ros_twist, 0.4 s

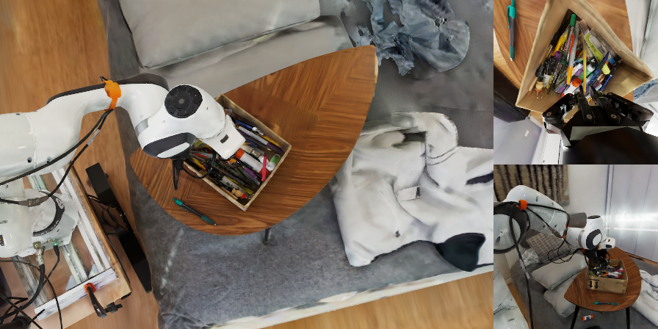R 558 -118 95, 22 -13 -97, 52 85 0, 16. Camera 455 -373 1290, 8 16 -98, 88 -48 0

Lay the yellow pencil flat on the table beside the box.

twist: {linear: {x: 0.007, y: -0.006, z: -0.033}, angular: {x: 0.00, y: 0.00, z: 0.00}}
gripper: {position: 0.016}
